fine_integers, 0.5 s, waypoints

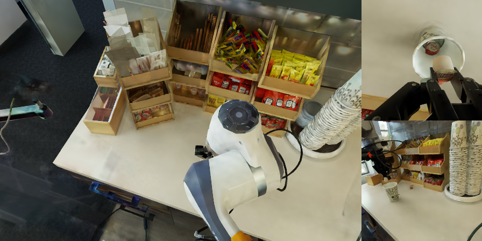R 421 -13 167, 17 4 -99, -27 96 -1, 25. Camera 133 -9 841, 48 18 -86, 34 -94 -1
42092,-1276,16674,-3988,29419,232,2505

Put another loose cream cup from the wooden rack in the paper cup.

42043,-1249,13933,-3932,29458,272,2491
